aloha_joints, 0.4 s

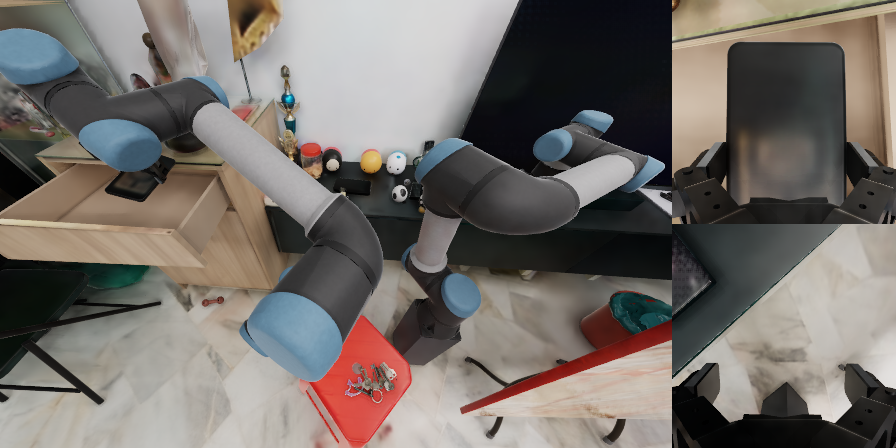R joints -238 -101 104 -94 -89 -17, 333 -531 755, 2 -1 -100, -66 -75 -1, 85. L joints -119 -117 94 -94 -99 62, 95 624 955, 35 31 -88, 1 -94 -33, 79. Camera -328 115 1277, 68 4 -73, 8 -100 1
[-2.071, -2.037, 1.647, -1.647, -1.727, 1.085, 0.93, -4.159, -1.769, 1.816, -1.640, -1.562, -0.297, 1.00]

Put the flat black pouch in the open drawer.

[-2.022, -1.841, 1.823, -1.645, -1.799, 1.243, 0.46, -4.159, -1.769, 1.816, -1.640, -1.562, -0.297, 1.00]
